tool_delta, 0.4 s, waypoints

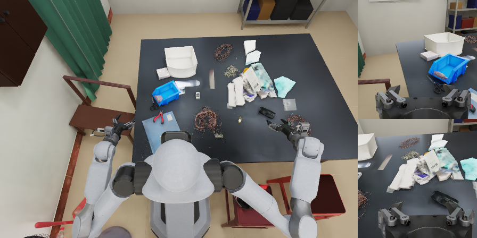R 563 1021 514, -12 60 80, 99 7 9, 90. L -331 1026 553, 19 40 90, 98 2 -22, 90. Camera 1231, -1 89 46, 100 1 0

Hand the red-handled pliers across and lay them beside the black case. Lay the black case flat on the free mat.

R501514552462495539500 L478535527499482500500
